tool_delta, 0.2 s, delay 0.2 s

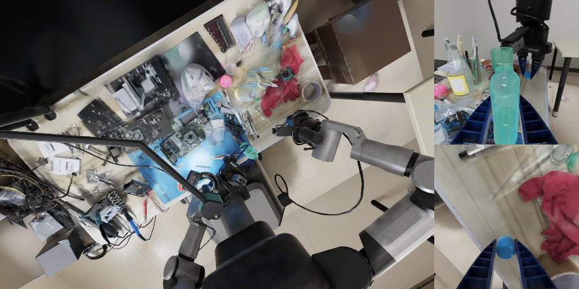R 453 952 -178, 0 100 1, -10 -1 100, 27. L 274 903 -275, 64 3 76, 77 0 -64, 36. Camera 1003, 15 95 -26, 99 -15 0

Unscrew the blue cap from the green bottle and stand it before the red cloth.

R491499522501500501473 L500500500500500500464
